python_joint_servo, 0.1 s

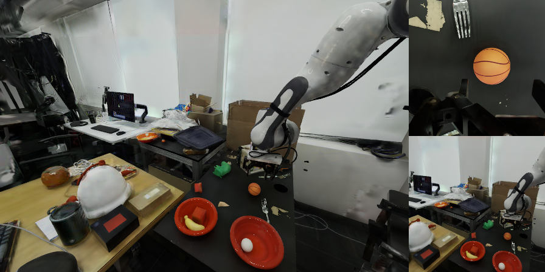R joints 7 50 -12 -108 21 157 38, 604 -70 110, 1 0 -100, 86 51 0, 78. Camera 322 527 563, 70 -61 -36, -66 -76 1
arm.servo_j([0.114, 0.875, -0.209, -1.881, 0.364, 2.741, 0.662])
arm.gripper.move(0.078)

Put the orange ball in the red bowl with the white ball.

arm.servo_j([0.116, 0.884, -0.211, -1.875, 0.363, 2.745, 0.670])
